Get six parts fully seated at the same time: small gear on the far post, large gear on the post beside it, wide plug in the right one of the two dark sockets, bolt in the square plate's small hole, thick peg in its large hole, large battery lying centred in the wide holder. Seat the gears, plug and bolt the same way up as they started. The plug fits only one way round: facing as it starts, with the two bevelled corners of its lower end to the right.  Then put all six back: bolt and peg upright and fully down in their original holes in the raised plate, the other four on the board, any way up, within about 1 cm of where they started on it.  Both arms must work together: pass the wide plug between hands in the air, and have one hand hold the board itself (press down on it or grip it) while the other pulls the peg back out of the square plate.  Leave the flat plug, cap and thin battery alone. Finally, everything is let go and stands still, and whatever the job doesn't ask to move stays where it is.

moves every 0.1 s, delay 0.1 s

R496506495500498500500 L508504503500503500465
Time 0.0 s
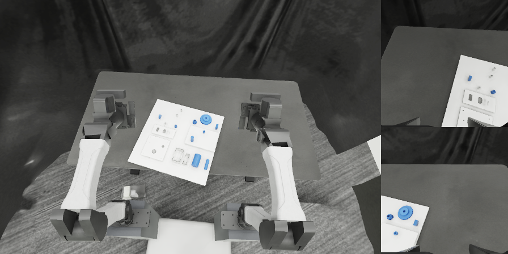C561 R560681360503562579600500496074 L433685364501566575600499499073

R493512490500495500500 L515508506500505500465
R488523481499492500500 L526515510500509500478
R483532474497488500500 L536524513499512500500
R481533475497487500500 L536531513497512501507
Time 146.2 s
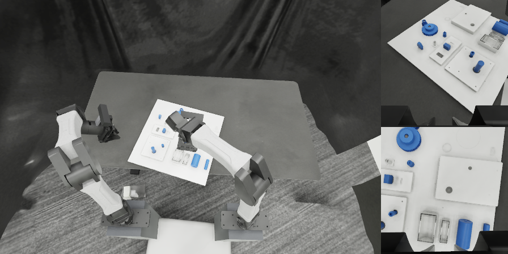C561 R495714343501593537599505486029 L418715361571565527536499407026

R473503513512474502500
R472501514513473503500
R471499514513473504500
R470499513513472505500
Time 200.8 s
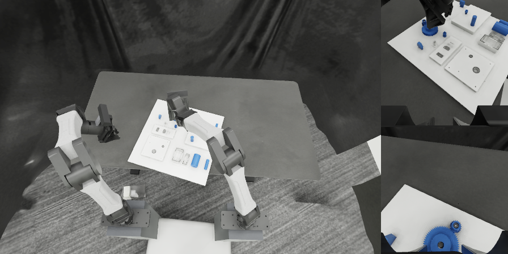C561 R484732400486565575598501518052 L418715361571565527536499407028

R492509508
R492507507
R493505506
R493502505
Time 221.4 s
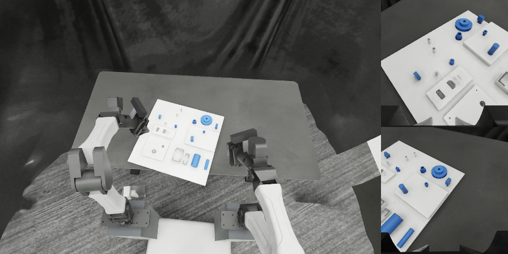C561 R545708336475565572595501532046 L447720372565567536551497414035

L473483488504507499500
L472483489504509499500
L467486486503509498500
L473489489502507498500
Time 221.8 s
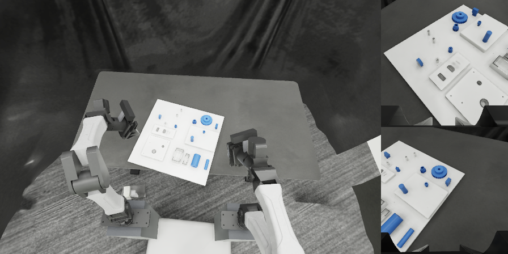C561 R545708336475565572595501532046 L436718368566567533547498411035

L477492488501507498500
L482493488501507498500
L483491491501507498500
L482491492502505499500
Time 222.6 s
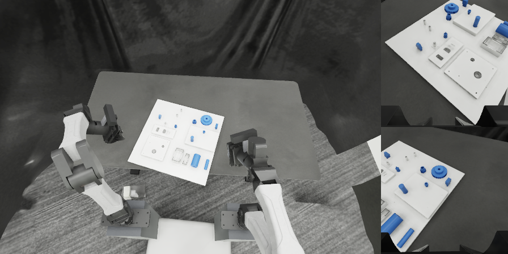C561 R545708336475565572595501532046 L422717361569567528539498408035

L491492499
L491492500
L491492500502501499500
L493492501
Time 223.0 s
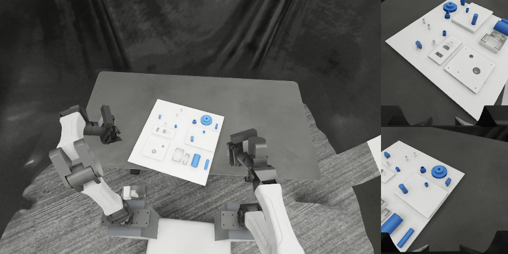C561 R545708336475565572595501532046 L420717360570566527537499407035

L495493503
L497493503
L498493503
L498492504
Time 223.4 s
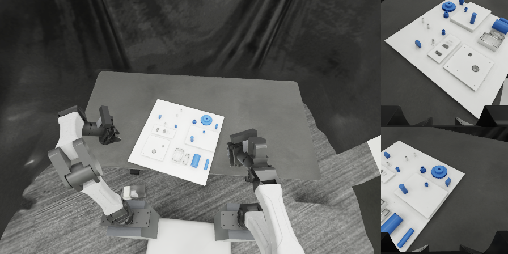C561 R545708336475565572595501532046 L419717360570566526536498407035

L498492504
L498493504
L499496502
hold
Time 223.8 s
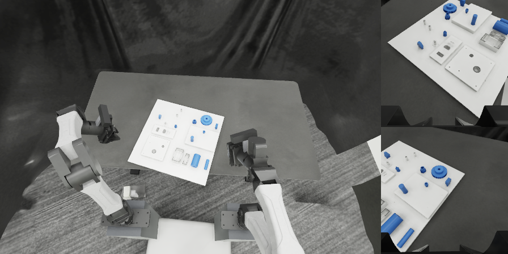C561 R545708336475565572595501532046 L418715361570566528537500407035

hold
hold
hold
hold
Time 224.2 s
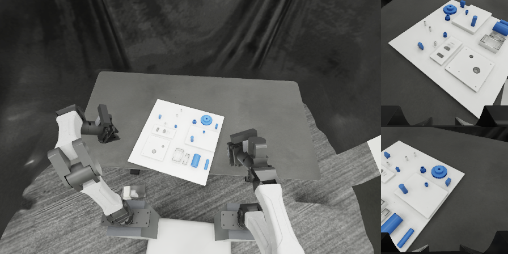C561 R545708336475565572595501532046 L418715361571565528537500407035

hold
hold
hold
hold
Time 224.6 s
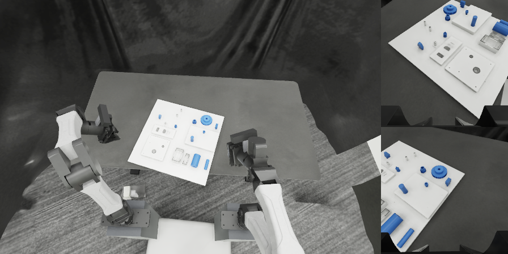C561 R545708336475565572595501532046 L418715361571565528537500407035

hold
hold
hold
hold
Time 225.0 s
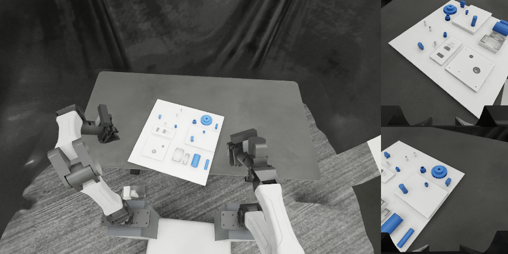C561 R545708336476565572595501532046 L418715361571565528537500407035

hold
hold
hold
hold
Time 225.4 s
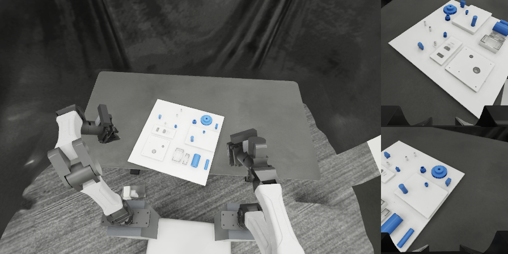C561 R545708336476565572595501532046 L418715361571565528537500407035

done
